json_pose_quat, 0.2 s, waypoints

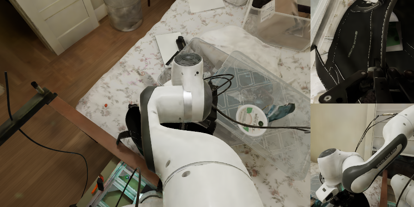R 337 81 279, -8 -19 -98, -90 -40 15, 4. Camera 84 53 965, 35 24 -91, 57 -82 0
{"arm": {"position": [0.337, 0.081, 0.279], "rotation": [0.104, 0.837, -0.537, 0.019], "gripper": 0.004}}

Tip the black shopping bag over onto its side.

{"arm": {"position": [0.337, 0.082, 0.282], "rotation": [0.105, 0.836, -0.538, 0.018], "gripper": 0.000}}
